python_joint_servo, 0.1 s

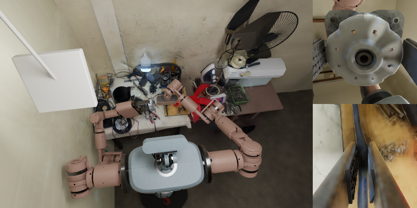R joints -36 100 48 -56 18 93 42, 541 -90 16, 25 -2 -97, -5 -100 1, 9. L joints 57 101 -88 -89 -91 80 -31, 393 40 325, -1 -97 25, 1 25 97, 75. Camera -134 34 1344, 46 -3 -89, -11 -99 -2
right.servo_j([-0.632, 1.741, 0.845, -0.980, 0.317, 1.624, 0.733])
right.gripper.move(0.009)
left.servo_j([1.001, 1.771, -1.538, -1.546, -1.596, 1.403, -0.541])
left.gripper.move(0.075)

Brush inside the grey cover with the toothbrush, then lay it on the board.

right.servo_j([-0.634, 1.741, 0.843, -0.978, 0.316, 1.620, 0.734])
right.gripper.move(0.024)
left.gripper.move(0.034)
